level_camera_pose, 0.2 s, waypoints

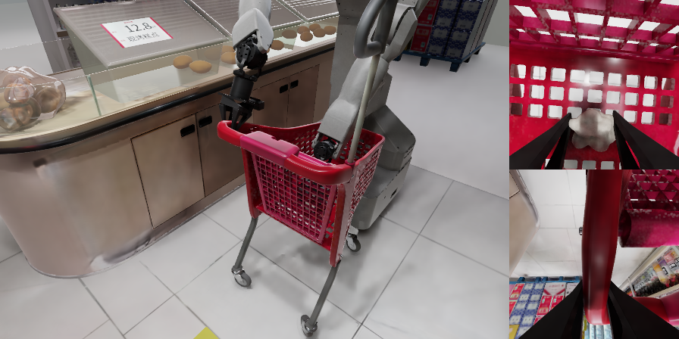R -70 410 803, -29 89 -35, 77 0 -64, 25. L 187 725 831, -21 95 -24, -81 -3 59, 54. Base. Camera 1116, 0 56 83, 100 0 0
R482603451471589465577500436025 L547681458479595476419497559054 B500500500

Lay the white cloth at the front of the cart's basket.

R482603451470589465576500435021 L547681457478595476419496559047
